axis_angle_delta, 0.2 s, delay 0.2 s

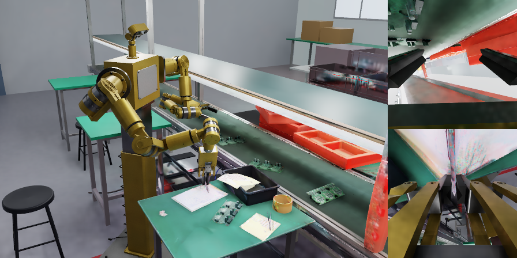R 462 -260 11, -16 34 -93, -90 -44 0, 7. L 284 487 105, 96 0 -30, 7 97 23, 91. Camera 940 -1737 853, -32 88 -34, 94 34 0

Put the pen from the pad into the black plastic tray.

right position: 0.7 -0.4 3.4; rotation: -0.56 -0.55 -0.62 3.7; gripper: 0.0
left rotation: 0.77 -0.56 -0.32 0.1
